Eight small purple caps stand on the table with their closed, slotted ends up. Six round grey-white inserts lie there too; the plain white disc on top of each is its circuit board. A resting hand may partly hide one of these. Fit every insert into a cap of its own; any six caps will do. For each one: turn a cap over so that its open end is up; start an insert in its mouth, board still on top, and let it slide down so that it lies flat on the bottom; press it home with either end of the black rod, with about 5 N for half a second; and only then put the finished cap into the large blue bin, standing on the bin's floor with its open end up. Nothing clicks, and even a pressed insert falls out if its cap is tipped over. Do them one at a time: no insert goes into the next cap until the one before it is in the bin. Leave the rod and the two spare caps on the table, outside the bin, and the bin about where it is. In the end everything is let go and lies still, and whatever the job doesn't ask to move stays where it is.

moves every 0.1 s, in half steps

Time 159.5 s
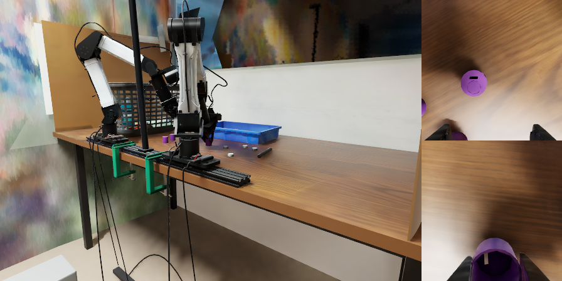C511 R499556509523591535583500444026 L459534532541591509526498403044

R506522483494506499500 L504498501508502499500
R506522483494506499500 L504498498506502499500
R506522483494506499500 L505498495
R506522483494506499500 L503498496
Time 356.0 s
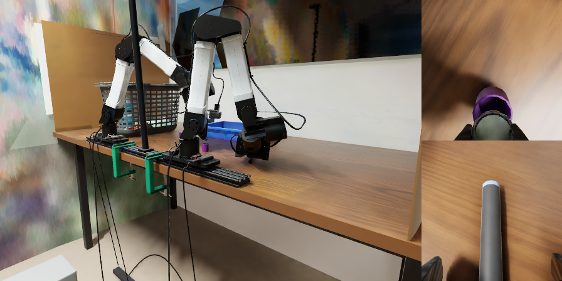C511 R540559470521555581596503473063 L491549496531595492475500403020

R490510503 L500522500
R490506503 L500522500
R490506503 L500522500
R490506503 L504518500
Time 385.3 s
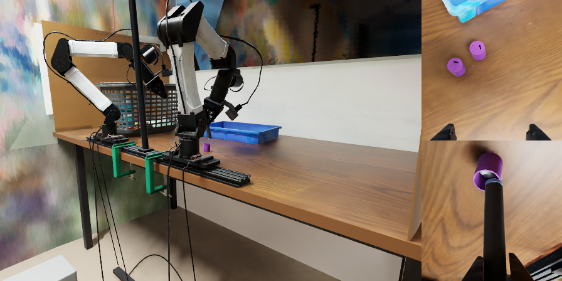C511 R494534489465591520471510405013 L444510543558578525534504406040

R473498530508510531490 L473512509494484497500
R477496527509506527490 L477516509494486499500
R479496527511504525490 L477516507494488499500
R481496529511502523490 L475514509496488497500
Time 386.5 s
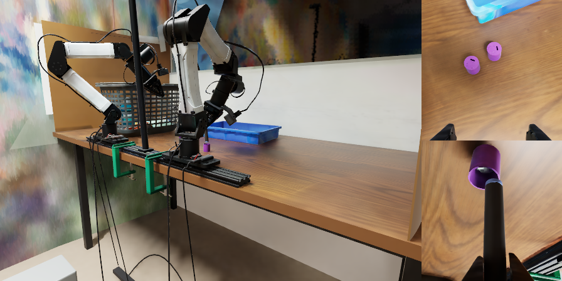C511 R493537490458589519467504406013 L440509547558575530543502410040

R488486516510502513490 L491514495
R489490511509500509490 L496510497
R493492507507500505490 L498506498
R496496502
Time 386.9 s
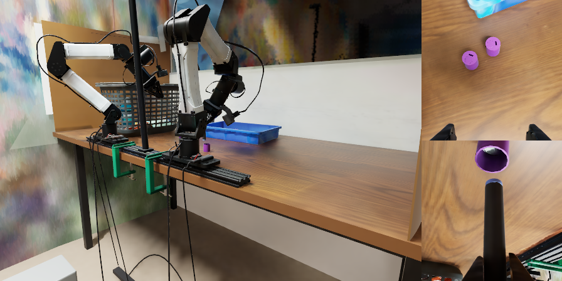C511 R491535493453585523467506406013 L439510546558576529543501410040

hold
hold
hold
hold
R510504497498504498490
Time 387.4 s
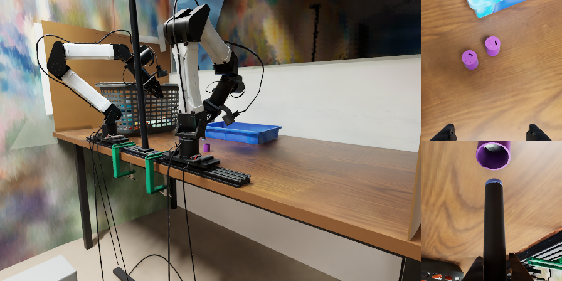C511 R491535493452585523466507406013 L439510546558576529543501410040

R516508496496506500490
R518512496496508500490
R518514496494506501490
R512518497492504503490
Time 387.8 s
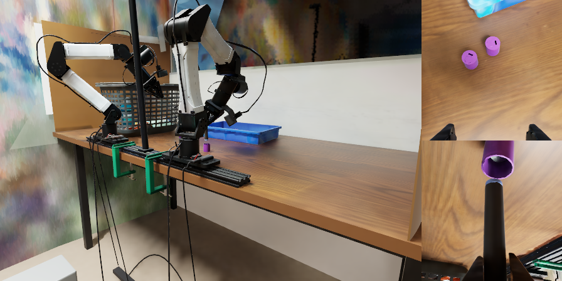C511 R493535493453585525463507407013 L439510546558576529544501410040

R506522497490502503490
R504518500492500503490
R504516498494500503490
R504514498
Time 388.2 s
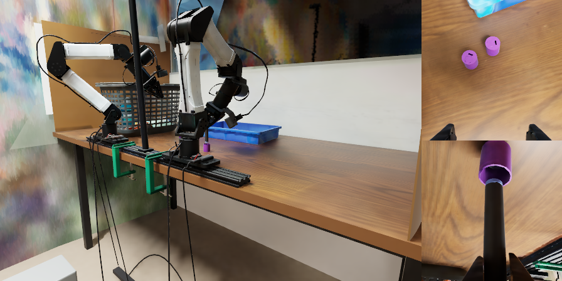C511 R494537493452585523462504408013 L439510546558576529544501410040

R502510498
R500510496
R500510496
R500508496
R500510496
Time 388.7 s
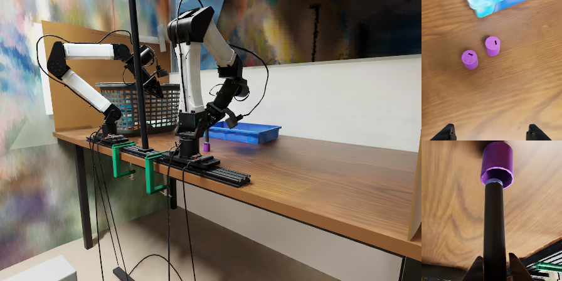C511 R494538493452584523462504408013 L439510546558576529544501410040

R500508496
R500504496
R500504498
R500504498
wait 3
R500506498496500500490
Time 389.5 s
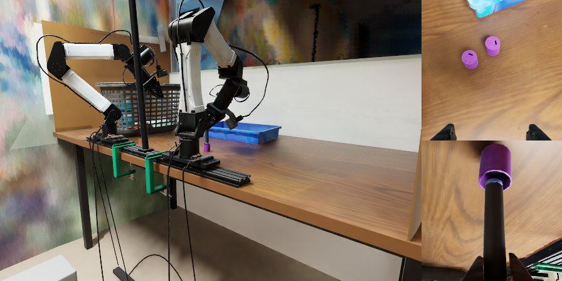C511 R494539493451584522462503408013 L439510546558576529544501410040

R498510498
R498512500494500503490
R498512500
R500516500494500503490
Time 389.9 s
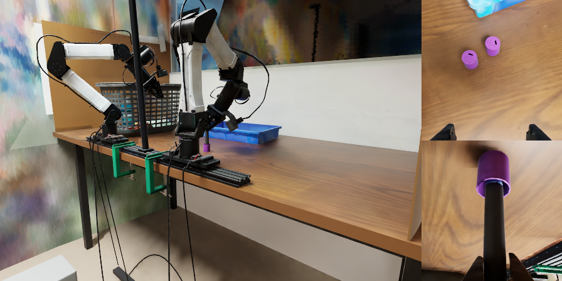C511 R494541493451584521462500408013 L439510546558576529544501410040

R500518502494500503490
R500522502493500505490
R500522502493500505490
R502520500493502505490
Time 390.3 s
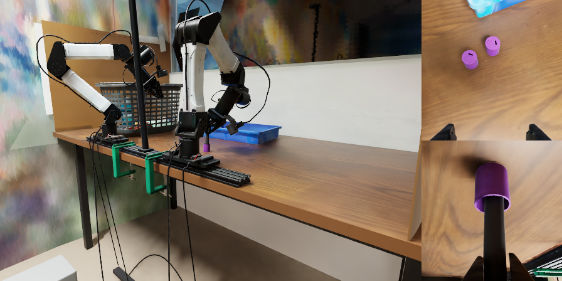C511 R494544493449584518462496408013 L439510546558576529544501410040

R502516498495502505490
R502520498493502505490
R501524496491502505490
R501528494491502505490
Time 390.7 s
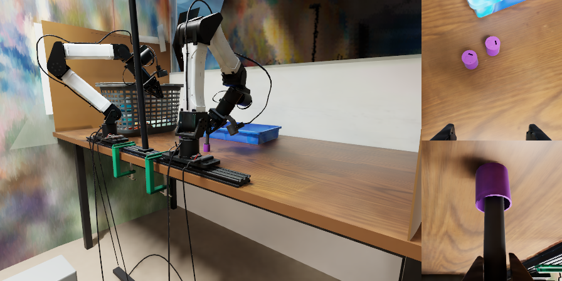C511 R495544493446582518460494409013 L439510546558576529544501410040

R501532494488500503490
R501534492488500503490
R501536490488498501490
R502534488488498498490
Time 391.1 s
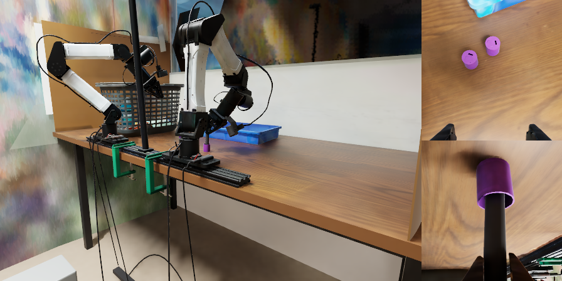C511 R494544494443580519459493409013 L439510546558576529544501410040

R504534485487498496490
R504534485487496496490
R504534485487496496490
R506534485487496496490
R506534485487496494490
R506534485487496494490
R506534485487496494490
R506534485487496494490
R506534485487496494490
R506534485487496494490
R506534485487496494490
R506534485487496494490
R500518488493494489490
R495504491498490486490
R495492489502490484490
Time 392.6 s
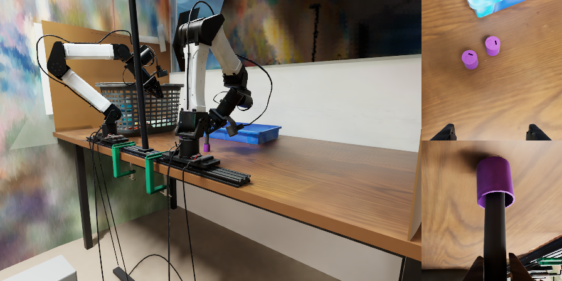C511 R494544494444581519460494409013 L439510546558576529544501410040

R495482489504492483490
R494468487506496485490
R491460489510496487490
R486456488511498489490
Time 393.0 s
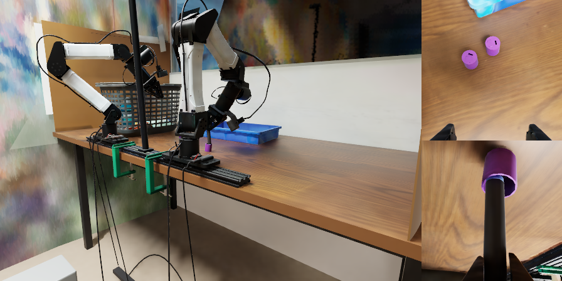C511 R495540494451584522461501408013 L439510546558576529544501410040

R482454484511498491490
R483454490506494485490
R485456496500492480490
R490472513496490468490
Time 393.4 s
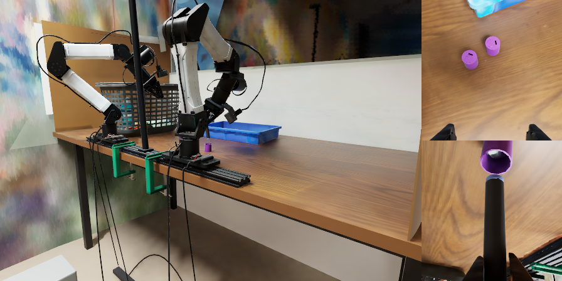C511 R493534492457588523466508406013 L439510546558576529544501410040

R498482532497490458490
R501494538496492452490
R507500541496494448490
R511504539495496446490
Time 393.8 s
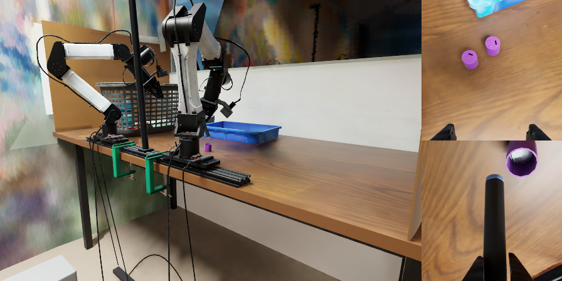C511 R491535498476595518478512403013 L439510546558576529544501410040

R513508539495496444490
R515512538495498442490
R517514538495498442490
R519512538497496440490
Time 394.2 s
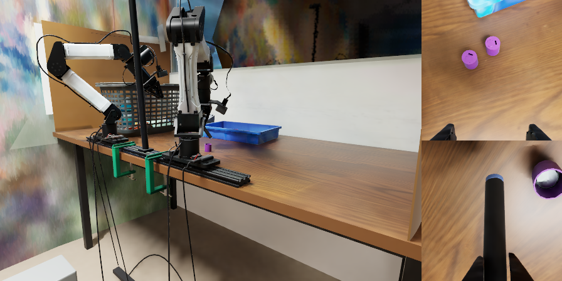C511 R491539503500599513490513401013 L439510546558576529544501410040

R519512540497496440490
R519512540499494440490
R519512540500494439490
R521512536502494439490
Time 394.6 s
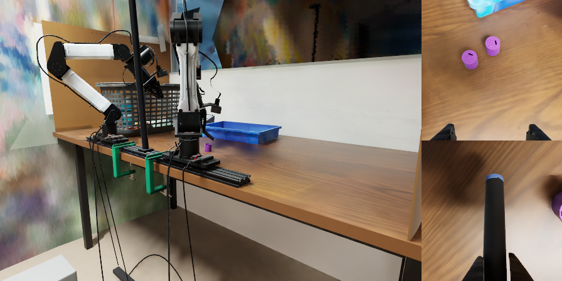C511 R491545508526596510501510401013 L439510546558576529544501410040

R518514534502492439490
R520516530502492439490
R519518526502492439490
R519518520502492439490
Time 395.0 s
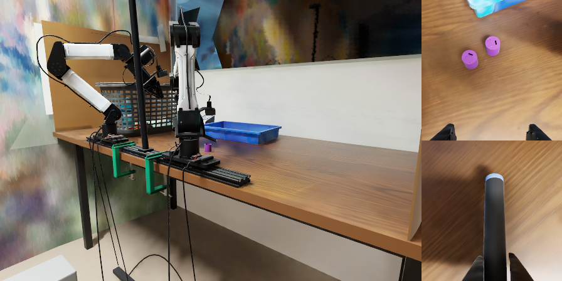C511 R492551513550586512512507401013 L439510546558576529544501410040

R518520514500490437490
R517518510500490437490
R517516506500488439490
R517508504503488443490
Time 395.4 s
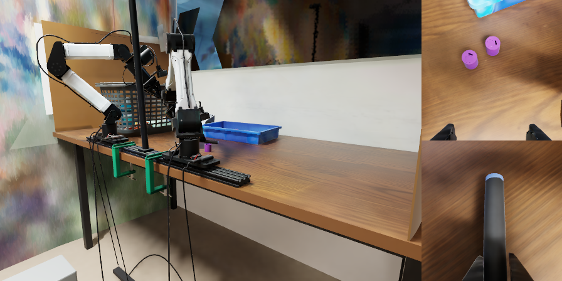C511 R494556515570570514520499402013 L439510546558576529544501410040

R514504502503488447490
R512500500505492461490
R510500501507496473490
R508500501508498483490
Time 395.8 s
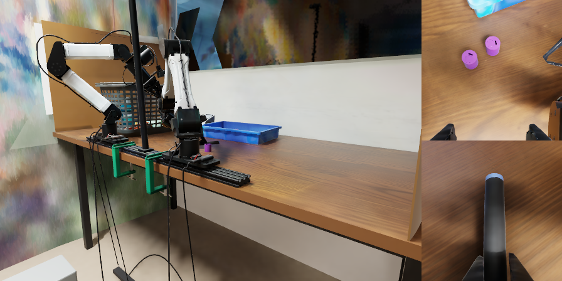C511 R495559515579558517524496403013 L439510546558576529544501410040

R504504500506498487490
R501506496503498490490
R501508494503498492490
R501506496503498492490
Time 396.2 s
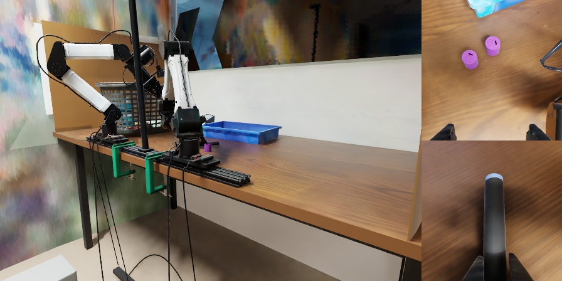C511 R495560516581557518524497403013 L439510546558576529544501410040

R501506494501500494490
R501506492
R501506492
R501506492
R501506492
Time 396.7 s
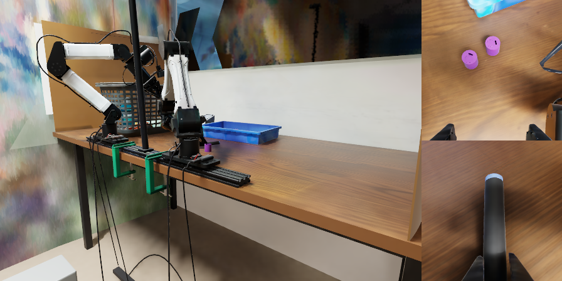C511 R495559516581555519524497403013 L439510546558576529544501410040

R501506492
R501508492
R501508492
R501508492
R501508492
R501508492
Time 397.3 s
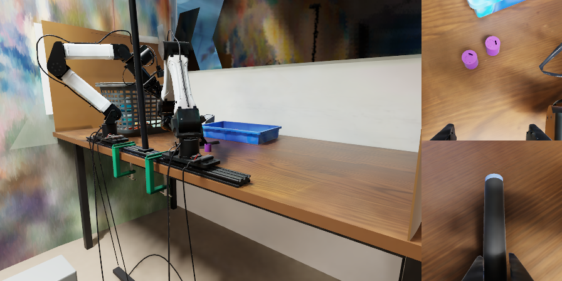C511 R495559516582554519524498403013 L439510546558576529544501410040

R501508492
R501506496498500500526
R500502498498500500526
R500498498498500500518
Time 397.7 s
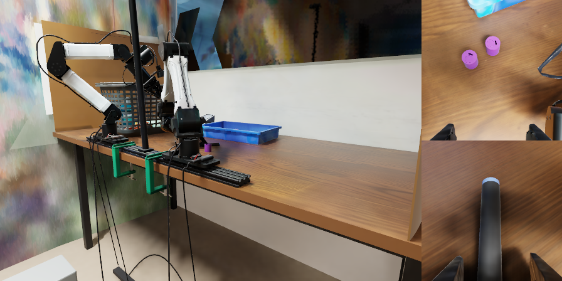C511 R496560515582554518524496403037 L439510546558576529544501410040

R499492504
R496466515506500503500
R493438523511500505500
R493408527513500504500
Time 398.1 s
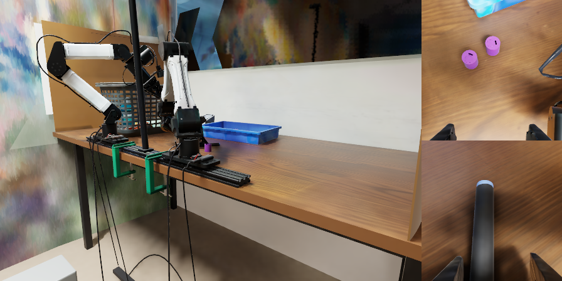C511 R496558514583554517524494403038 L439510546558576529544501410040

R490380535517500506500
R493384511515498510500
R496398484512496513500
R498434454502492516509
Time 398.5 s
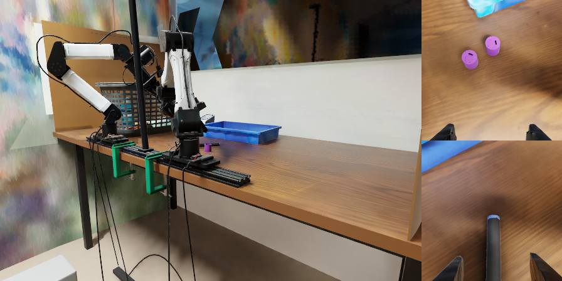C511 R495543514580556520524501403040 L439510546558576529544501410040

R499468430494490517509
R497492424486486520512
R494502432487482524508
R491504445487480528512
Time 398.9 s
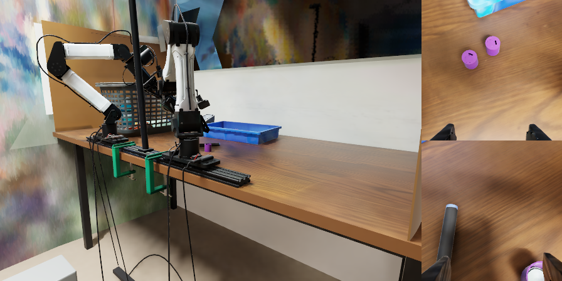C511 R496543502574564520529497404055 L439510546558576529544501410040

R490508455486480530509
R491512463484480532505
R492514469484478532500
R493508479489482524500
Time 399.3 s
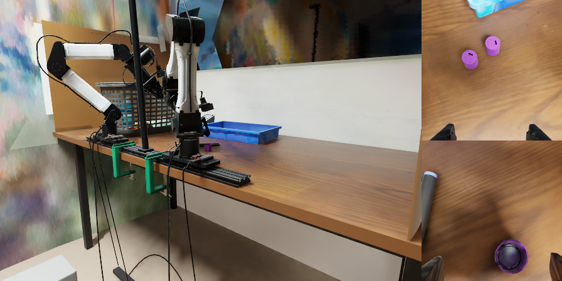C511 R495545496563575521536496407061 L439510546558576529544501410040

R492506485489482522500
R493506489489482524500
R495506489491484525500
R493506491493482527500
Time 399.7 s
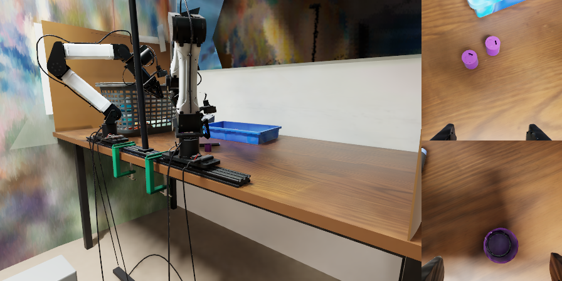C511 R495548493552583519542495410061 L439510546558576529544501410040

R491506493493482523500
R491506495495484521500
R492508499498486514500
R494508501499490510500
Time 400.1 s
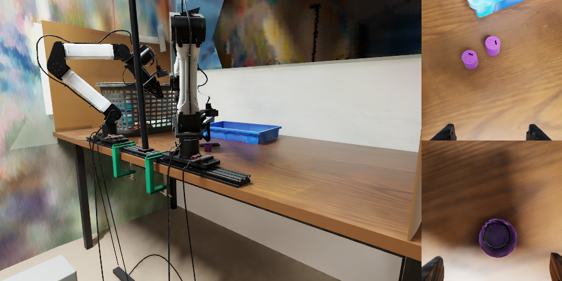C511 R494551492543588518547495412061 L439510546558576529544501410040

R496502500501492506500
R498496502502494504500
R498494502502496504500
R500492502
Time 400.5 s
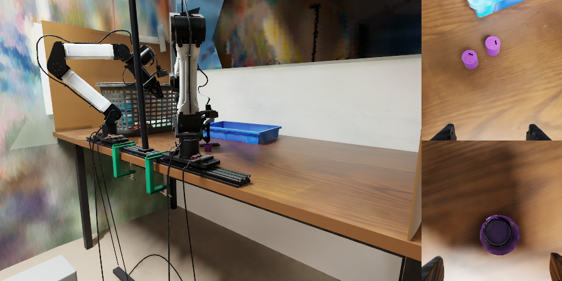C511 R494552492542589518549495413061 L439510546558576529544501410040

R500492502
R500492502
R500492502
R500494502
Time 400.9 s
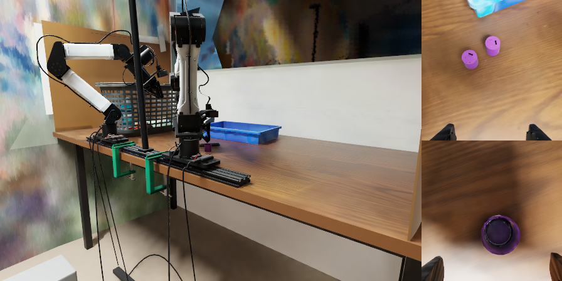C511 R494551492541589520549497413061 L439510546558576529544501410040

hold
hold
hold
hold
R508508503
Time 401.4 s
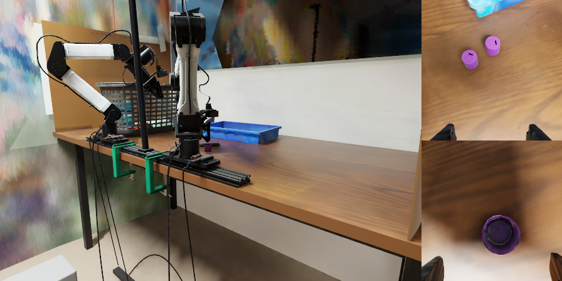C511 R494551492540589520550497413061 L439510546558576529544501410040

R519514504
R520520501
R516524498
R510524497494496499500
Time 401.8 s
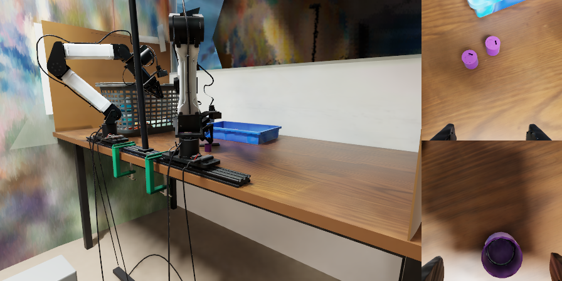C511 R497553494541589523549500413061 L439510546558576529544501410040

R505526493492496499500
R503524496494498499500
R503522496
R503522494
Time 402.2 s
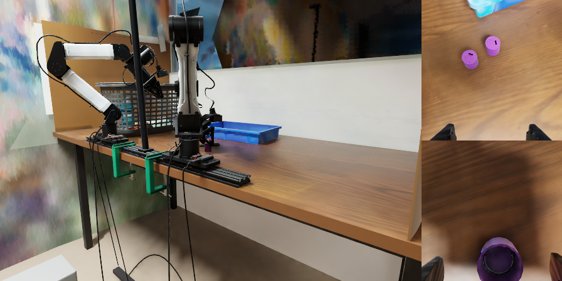C511 R498556494541589522550499413061 L439510546558576529544501410040

R501522494
R501518494
R500512496
R500510496
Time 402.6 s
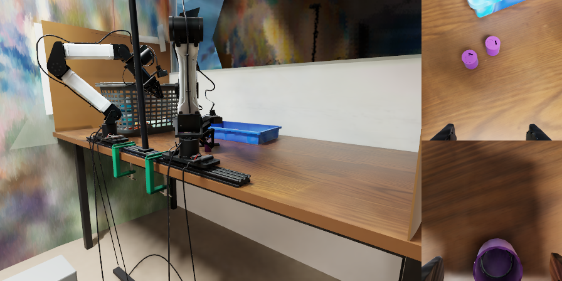C511 R498557493541589522550499413061 L439510546558576529544501410040

R500508496
R500508496
R500508496
R500508496
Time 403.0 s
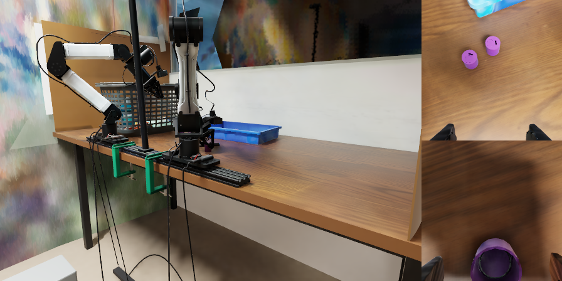C511 R498558493541589521550498413061 L439510546558576529544501410040

R500504498
R500502500500500500495
R500502500500500500495
R500502500500500500490
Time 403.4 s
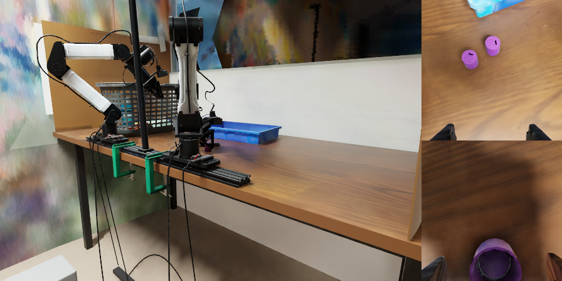C511 R498558493541589521550497413057 L439510546558576529544501410040

R500502500500500500490
R500500500500500500490
R500500500500500500490
R500500500500500500490
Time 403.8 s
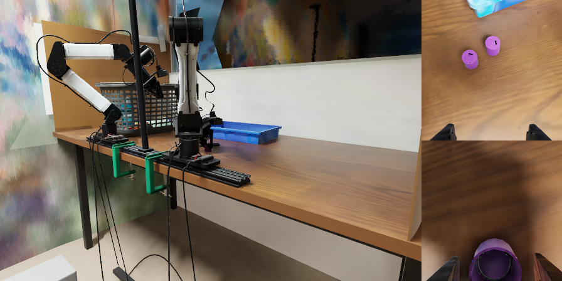C511 R498558493541589521550497413042 L439510546558576529544501410040

R500500500500500500490
R500500500500500500490
R500500500500500500490
R500500500500500500490
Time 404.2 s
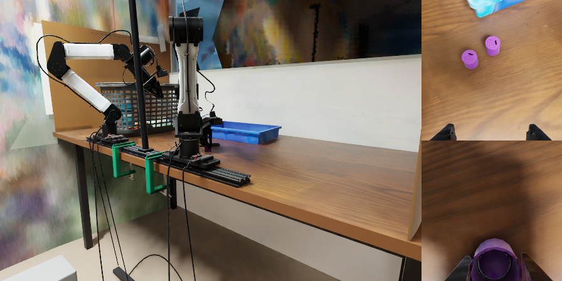C511 R498558493541589521550497413027 L439510546558576529544501410040

R500500500500500500490
R500500500500500500491
R500500500500500500495
R500470512506500501495
